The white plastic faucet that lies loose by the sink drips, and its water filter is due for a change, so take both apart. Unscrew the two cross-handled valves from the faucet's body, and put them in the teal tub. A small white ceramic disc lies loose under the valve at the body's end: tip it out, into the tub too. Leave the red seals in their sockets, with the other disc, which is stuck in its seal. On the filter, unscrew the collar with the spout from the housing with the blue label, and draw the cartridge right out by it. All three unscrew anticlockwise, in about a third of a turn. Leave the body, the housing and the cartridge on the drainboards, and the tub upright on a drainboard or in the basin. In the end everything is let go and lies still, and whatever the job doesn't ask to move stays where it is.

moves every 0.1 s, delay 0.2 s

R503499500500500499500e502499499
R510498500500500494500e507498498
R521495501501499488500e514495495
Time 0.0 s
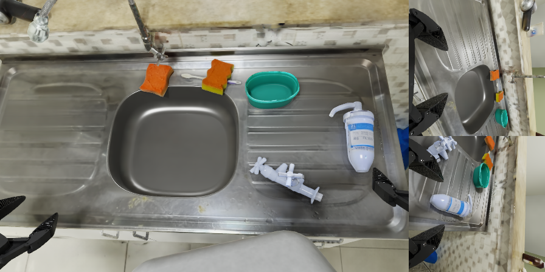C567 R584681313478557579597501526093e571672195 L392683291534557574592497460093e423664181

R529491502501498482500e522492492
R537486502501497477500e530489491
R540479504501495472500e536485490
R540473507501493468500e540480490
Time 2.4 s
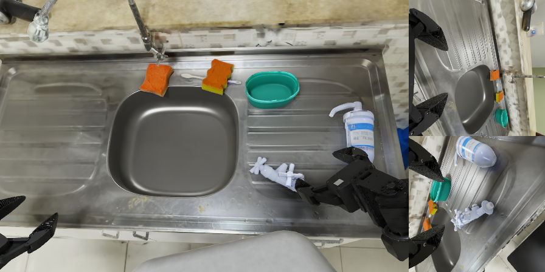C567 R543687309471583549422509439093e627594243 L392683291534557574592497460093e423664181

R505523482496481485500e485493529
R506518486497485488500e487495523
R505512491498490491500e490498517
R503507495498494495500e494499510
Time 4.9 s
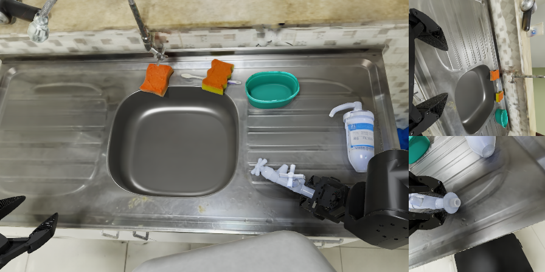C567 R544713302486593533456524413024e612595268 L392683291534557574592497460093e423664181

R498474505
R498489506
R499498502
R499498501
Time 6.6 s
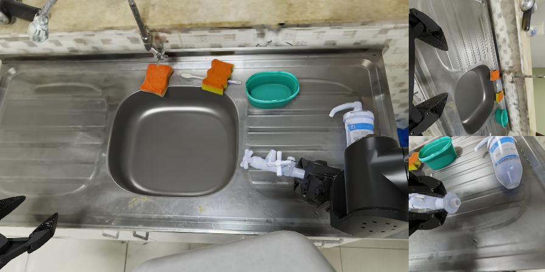C567 R532704316486587547488546412024e602594277 L392683291534557574592497460093e423664181

R473501506504493500490e483512510
R495501501
hold
hold
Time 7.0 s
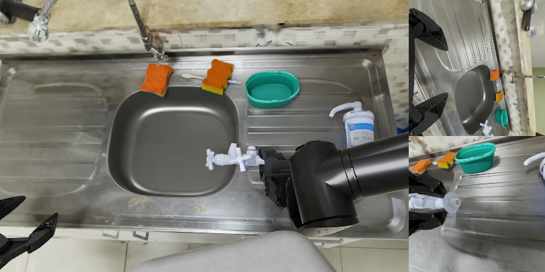C567 R516704321480582553502554416024e591600285 L392683291534557574592497460093e422664181

hold
L499499501e498499500
L497497503500501502500e493498500
L494494506500502505500e487495500
L492491509500503507500e480492501
L491488513501505509500e473489502
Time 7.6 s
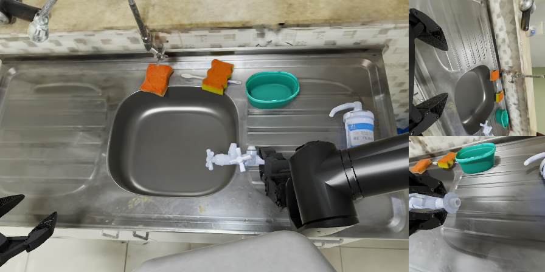C567 R516704321480582553502554416024e591600285 L391682292534558574591499459093e420663181

L491485516501506511500e468485503
L492483520500507513500e463481505
L495481523501508514500e459477509
L499479527501510515500e457473511
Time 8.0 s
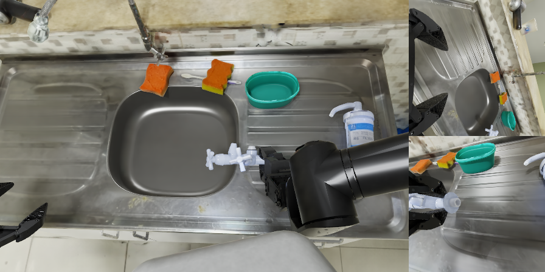C567 R516704321480582553502554416024e591600285 L387677297530562573588511454093e409658182

L504478529501511516500e455469516
L510477533502512516500e456465521
L518479534502514516500e457461526
L525480535501515516500e459458532
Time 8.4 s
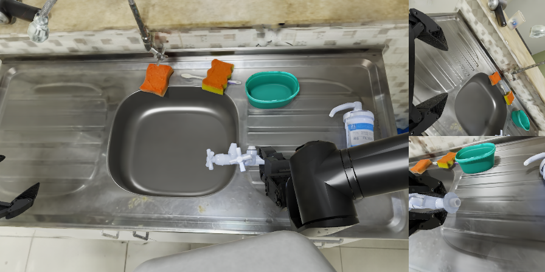C567 R517704321480582553502554416024e591600285 L387666311525567570575532442093e390645188

L533483535501516515500e463455538
L541487534502517515500e468454542
L549492531501518514500e474454546
L557496527501519513500e481454552
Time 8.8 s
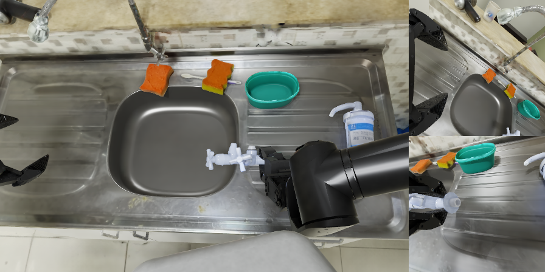C567 R517704321480582553502554416024e591600285 L396659324525570567555546430093e376630200

L563501523501520513500e488455555
L568507517500520511500e495458558
L573511511500520510500e502461559
L574516504500520509500e509465559
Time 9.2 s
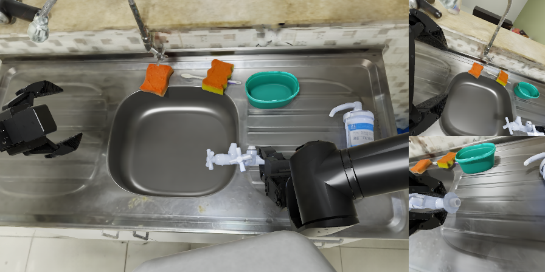C567 R517704321480582553502554416024e591600285 L419657336529574561526555421093e368612220

L576519496500520508500e516470559
L575522489499519506500e521473557
L572525482498519506500e526477554
L569527477498518505500e530482551
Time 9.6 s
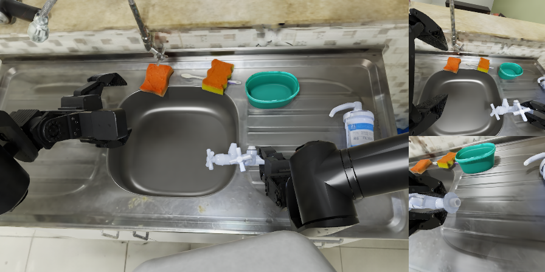C567 R517704321480582553502554416024e591600285 L453664339536578551494557418093e372597246

L564527473498517504500e532486546
L558526470498516503500e533489541
L552525468497515502500e533492536
L545523468497513502500e531495531
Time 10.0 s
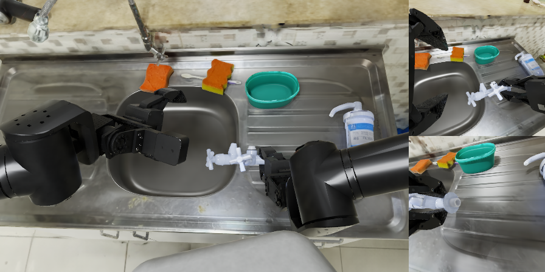C567 R517704321480582553502554416024e591600285 L480674330543581540471554421093e383591265

L538520471498511502500e529498526
L532517473498509501500e526499521
L525513478498507501500e521499516
L517509483499505501500e515500511
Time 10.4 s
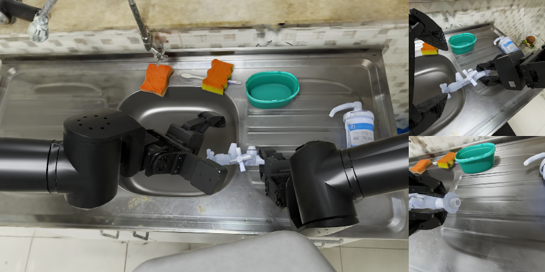C567 R517704321480582553502554416024e591600285 L495681320547583531459551424093e393589276

L510505490500503500500e509500506
L504502495e503500502
L501501498
hold
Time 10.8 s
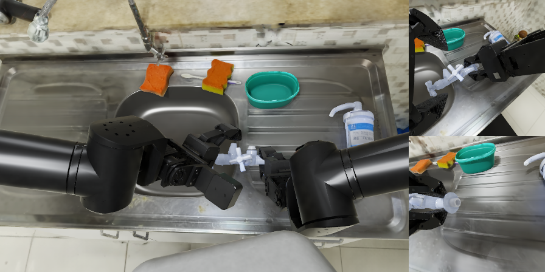C567 R517704321480582553502554416024e591600285 L501684315548583527455550427093e398589280

hold
hold
L503506500499501501460
L506511501498501501460
L507514502497501502464
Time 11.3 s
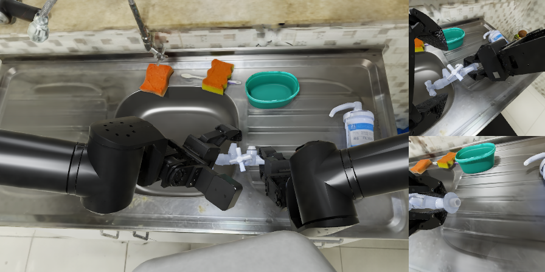C567 R517704321480582553502554416024e591600285 L502685314548583527454550427088e399589281

L504509501498500501480
L504508502500500500494
L506510503
L506511503
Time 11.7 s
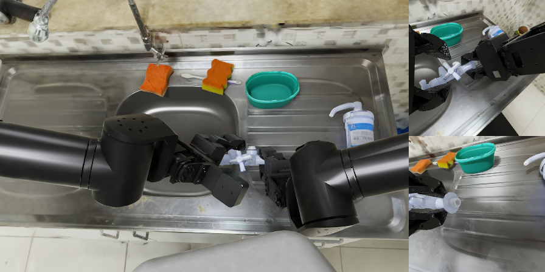C567 R517704321480582553502554416024e591600285 L504689315547585524453548426053e403591283

L505509502
L504507502
L502504501500500500460
L501502501500500500460
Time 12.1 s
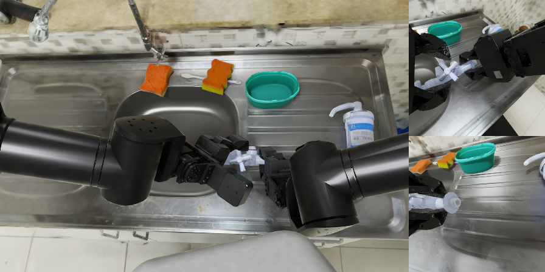C567 R517704321480582553502554416024e591600285 L506692316547585524453548426053e405593285

L500500501500500500460
L500500500500500500469
L500500500500500500469
L500500501500500500469
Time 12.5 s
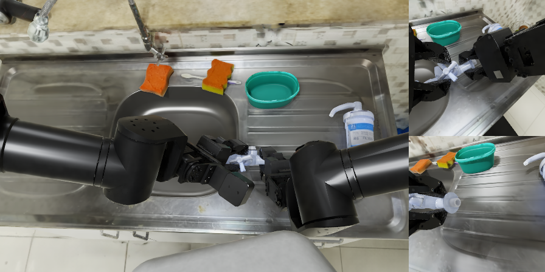C567 R517705321480582553502554416024e591601285 L506693316547585524453548426032e405594285

L500500500491483496490
L500500500481466491490
L501498501478461489490
L501498502478461489490
L501498502478461489490
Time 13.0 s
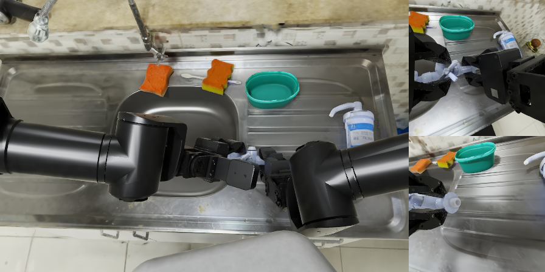C567 R516705321480583553502554416024e591601285 L506693316547585525491533406032e404601285

L500498502478461489490
L500499502478461489490
L499499502478461489490
L499500502478461489490
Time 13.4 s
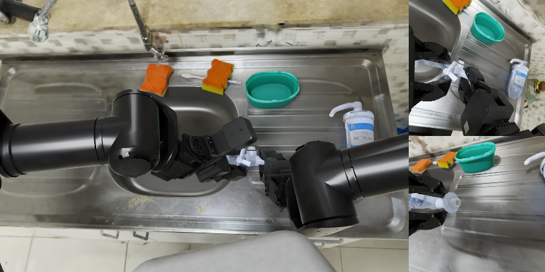C567 R516705321480582553502554416024e591601285 L506692316547585525548499412032e401611283

L499500501477461490490
L498501500477461490490
L498501500478461490490
L498501499478461490490
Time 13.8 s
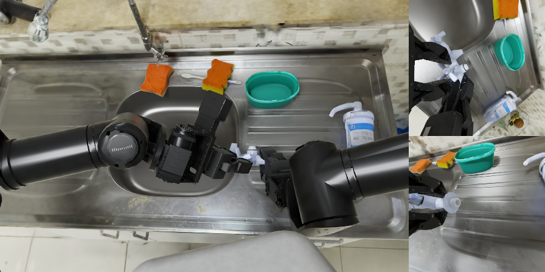C567 R517705321480582553502554416024e591601285 L506692316547585524584465459032e397619278

L498501499478461490490
L495496497487478494490
L493491496497494498490
L492488497
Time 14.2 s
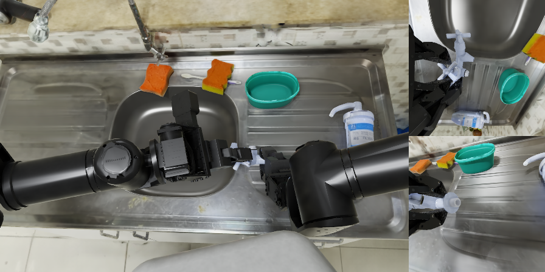C567 R516705321479582553502554416024e591601285 L506691316547585524585449513032e394625273

L493486497
L492485498
L492485498
L496491499
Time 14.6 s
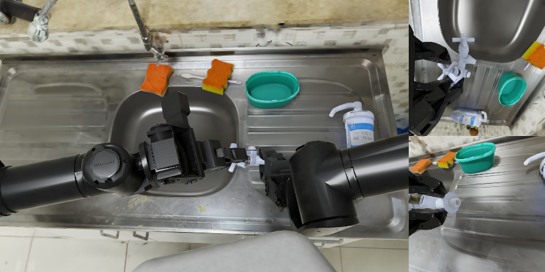C567 R517705321480582553502554416024e591601285 L503687314547585525585449514032e391624271

L499496500
hold
hold
hold
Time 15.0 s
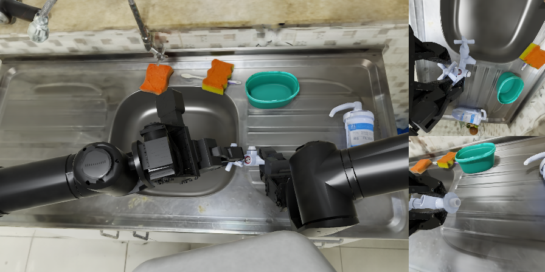C567 R517705321480582553502554416024e591601285 L502685314547585525585449514032e390622270

hold
L502499504501501500490e501499502
L510497514505503498490e506499506
L520494528510505496490e511499511
L529492538514508495490e517498516
L536490545518512495490e523497520
L539490547520515496490e528495522
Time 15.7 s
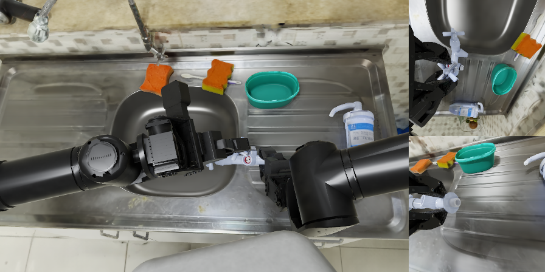C567 R517705321480582553502554416024e591601285 L507682322552580531583445503032e393622273

L541491545521517497490e532492523
L540495542521520500490e536489524
L536501537520522504490e539487523
L529506534518522507490e541485521
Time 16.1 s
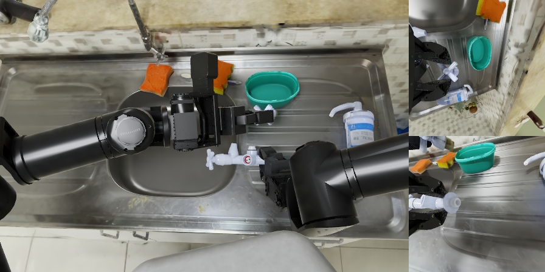C567 R517705321480582553502554416024e591601285 L524678343565565539575447461032e406618284

L520511531516522511490e542483518
L510514530514520514490e542481515
L500514530511518516490e542480512
L491512529508515517490e539480509
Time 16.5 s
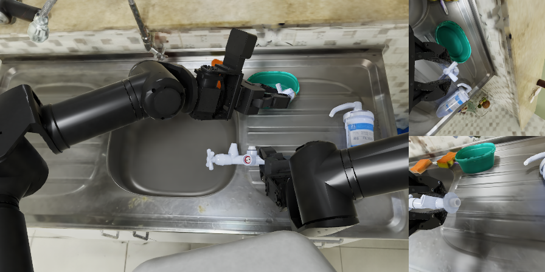C567 R517705321480582553502554416024e591601285 L532681354568565533565467431032e419613291

L484508528506511517490e536482506
L481504526505508516490e531484503
L482501522503505513490e526487502
L485499516502503510490e519490500
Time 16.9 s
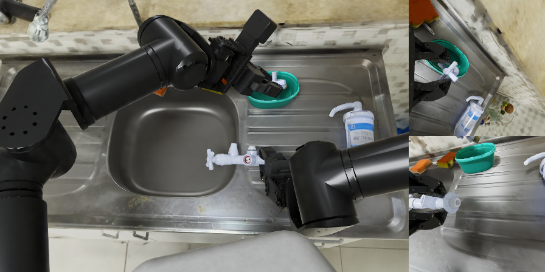C567 R517705321480582553502554416024e591601285 L528685364557578526554489416032e434606295

L490499509501501506490e511494500
L497499504e505497500
hold
hold
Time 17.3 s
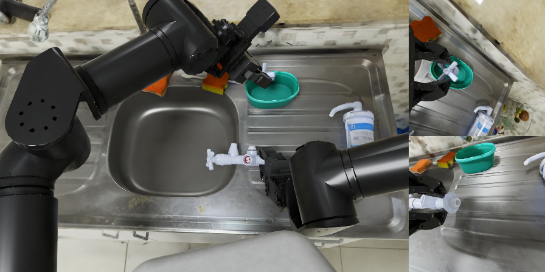C567 R517705321480582553502554416024e591601285 L522685370548584526552497414032e441602296

hold
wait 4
R501499498503502504490 L500507500
R502497497506503508490 L499513500
R502500494503502506490 L499511498
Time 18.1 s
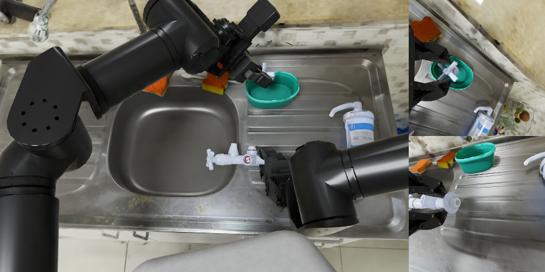C567 R516703322478580555500557418024e592601284 L522685370548584526552497414032e441603296

R503500493503502507490 L500511499
R501496495505502510490 L501512500
R504501492502502506490 L500511499
R502500493503502506490 L500512499
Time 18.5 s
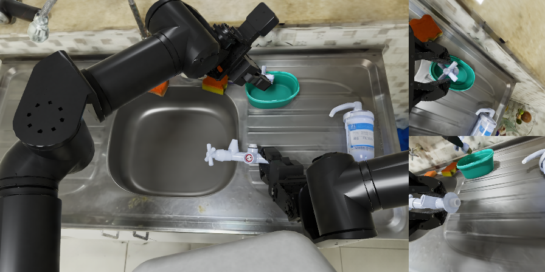C567 R517702321472574561491561421024e598604280 L522689370548584526552497414032e442604296

R501496495506503510490 L500513500
R504501493503502506490 L500512498
R504502492502502506490 L500511499
R501496495505503510490 L501512500
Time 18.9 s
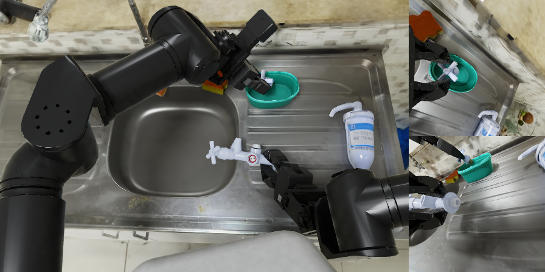C567 R518701320467567566482564425024e605608275 L522694370548584526552497414032e442607296

R504501493503503506490 L500511499
R503501492503502506490 L500512499
R501496494505502510490 L500513500e501513499
R504501493503502506490 L500511499e500512499
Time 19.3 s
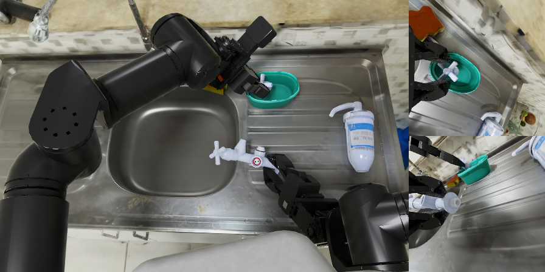C567 R519700319462560571473566430024e610611270 L522698370548584526552497414032e443610295

R504501493503502506490 L502510497
R501496495505502509490 L501510500
R504501493502503506490 L501510498
R503504495 L501505499500501500515
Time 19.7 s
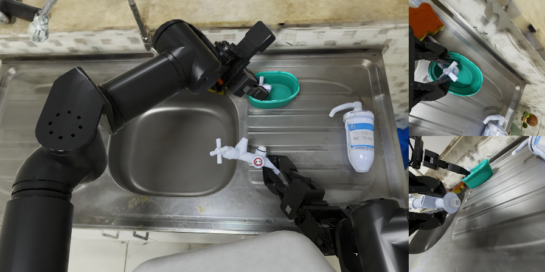C567 R519698318457550576463567436024e614614265 L521702370548584526552497414032e443613295

L501502500500500500515
L501501500500500500514
L501501499500500499507
hold
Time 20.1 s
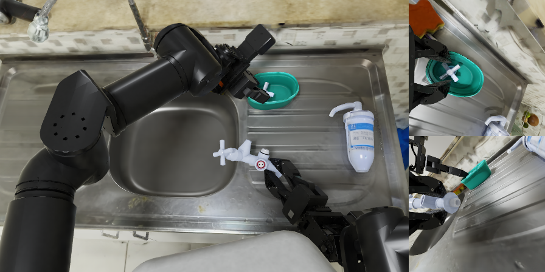C567 R520698316457548577460566437024e615615262 L522704370548584526551497414043e444614295

hold
hold
hold
L499496500
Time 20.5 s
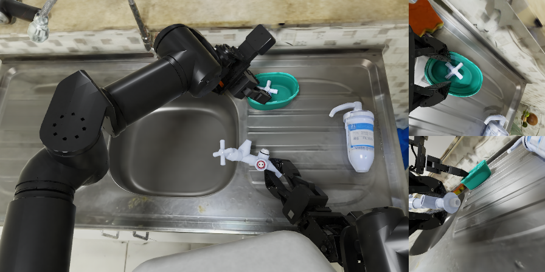C567 R520698316457548577460566437024e616615262 L522704370549583526551497414045e444614295

L499492500
L500490500
L501488502
L501488502
L501489502
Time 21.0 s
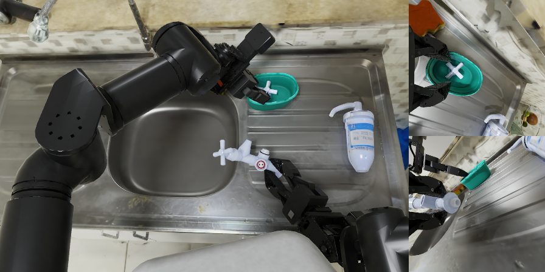C567 R520698316457548577459566437024e616615262 L522702369548584525551497414045e443613295

L502490502
L501490502
L501491502
L501492502
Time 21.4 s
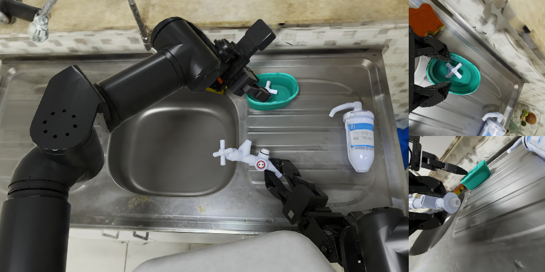C567 R520698316457548577459566437024e616615262 L522699369548584525551497414045e442611295

L501493501
L501493501
L501493502
L501493502
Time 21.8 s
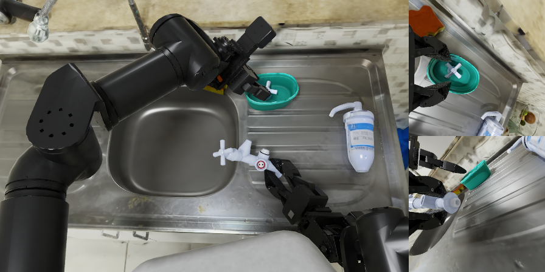C567 R520698316457548577459566437024e616615262 L521697369548584525551497414045e442610295

L501492502
L501492501
L502492501e499502500
L501493501e500503500
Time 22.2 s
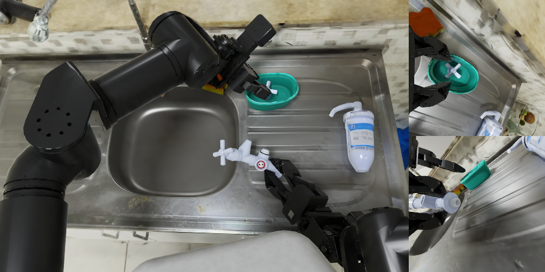C567 R520698316457548577459566437024e616615262 L521696370548584525551497414045e441610295

L503493500
L502494501
L501494501
L501495502
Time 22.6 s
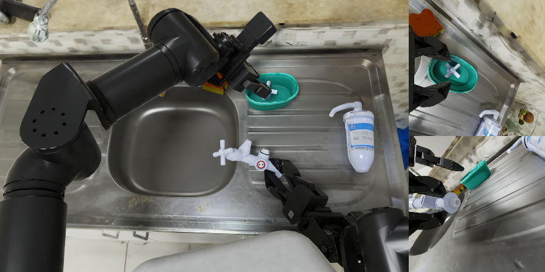C567 R520698316457548577459566437024e616615262 L521694369548584525551497414045e441610295

L501496502
L501497501
L502497501
L501496501
L501497501
L501498501
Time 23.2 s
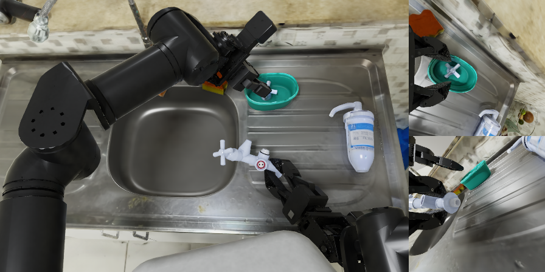C567 R520698316457548577459566437024e616615262 L522693370548584526551497414045e441610295

hold
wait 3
L498498503502501501500e500498500
L492493513507503502500e494494501
L484486524514506504500e486488501
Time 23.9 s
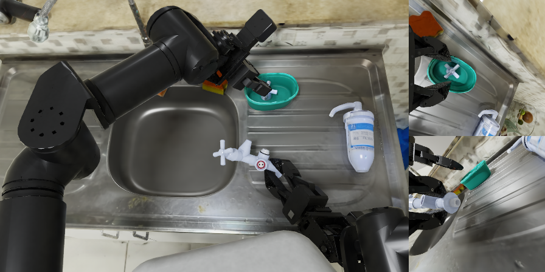C567 R520698316457548577459566437024e616615262 L522692370548584526551498414045e440609295

L474479532519510507500e478482500
L470474532523514508500e472478499
L468471525524517508500e465474496
L465474512523520509500e460471493
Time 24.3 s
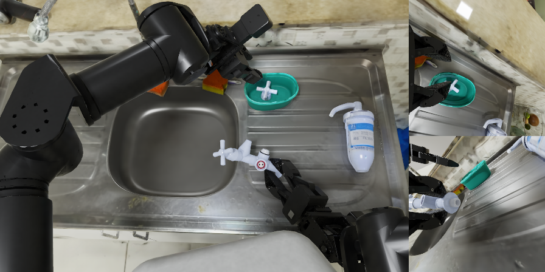C567 R520698316457548577459566437024e616615262 L515685380546580539540520411045e434604295

L466479495521523510500e458470489
L467488476517525509500e456471485
L468497456512527507500e456473481
L468505440507527506500e456476477
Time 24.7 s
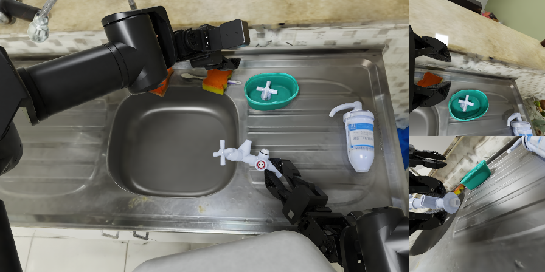C567 R520698316457548577459566437024e616615262 L504674382551571548507552415045e419593291

L470510425503526504500e459479475
L475511415499524502500e462483474
L479510412497522500500e466488474
L484506415495520498500e471492476
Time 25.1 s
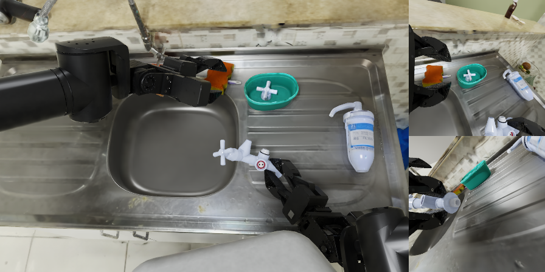C567 R520698316457548577459566437024e616615262 L494675351564571530467560427045e402583280

L487504426495516497500e477495479
L491501443496511497500e483497484
L495500465497506498500e490499490
L498500487499502499500e496500496
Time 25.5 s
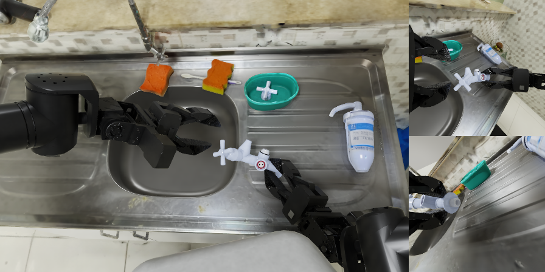C567 R520698316457548577459566437024e616615262 L491677323571570511453558433045e393580273

L499500497
hold
hold
hold
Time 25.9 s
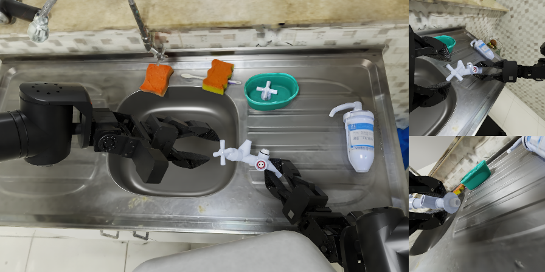C567 R520698316457548577459566437024e616615262 L490676317572569507451557434045e391580271

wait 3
L504505500500500500506
L508509499500500501506
L509512498499500502500
L511510498
L511510499
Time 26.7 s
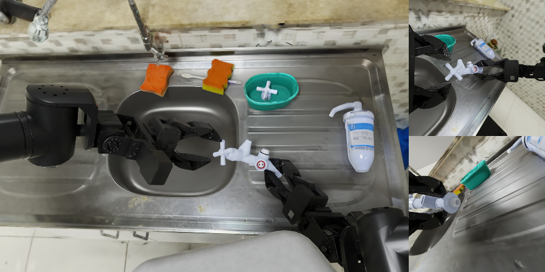C567 R521698316457548577459566437024e616615262 L492679317571570507451557434049e392580272

L510509500
L508508500
L507506500
L504503501500500500460
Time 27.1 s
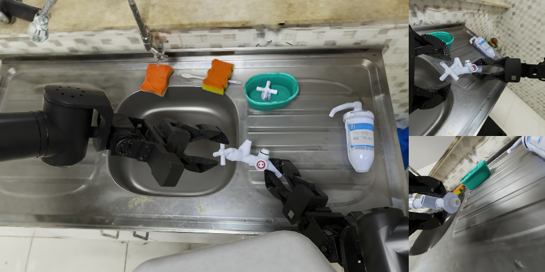C567 R521698316457548577459566437024e616615262 L496683317571570507451556433050e396581276

L502501501500500500460
L501500501500500500460
L501501500500500500470
L501501500500500500470
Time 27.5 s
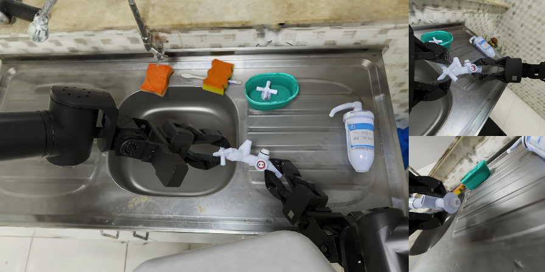C567 R521699316457548577460566437024e616615262 L497683317571570507451556433031e397582277

L500500500500500500470
L500500500484484499490
L500499500467468499490
L499499499463464498490
L499499499463464498490
